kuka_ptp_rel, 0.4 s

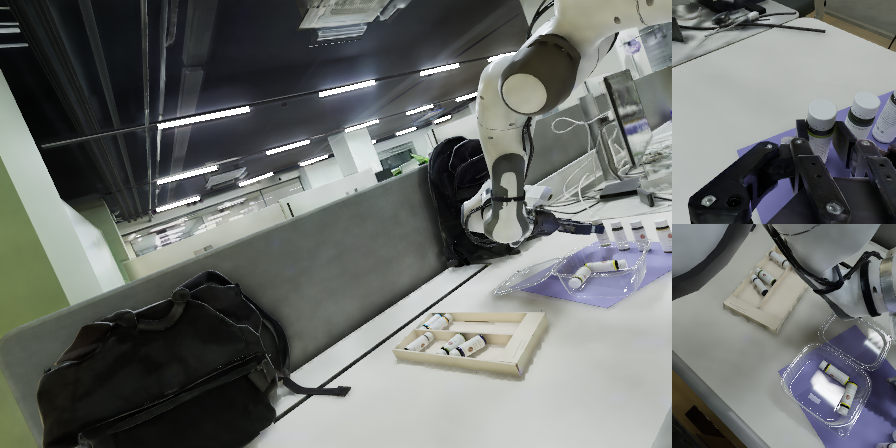R joints -6 68 -21 -74 -37 107 -45, 502 -419 68, -59 -67 -45, -74 67 -3, 23. Camera 75 582 391, 86 -51 -6, -49 -79 -38

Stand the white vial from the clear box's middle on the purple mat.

PTP_REL {A1 -0.52, A2 0.34, A3 0.65, A4 0.86, A5 -0.38, A6 -0.84, A7 -0.01}
GRIP(0.2)
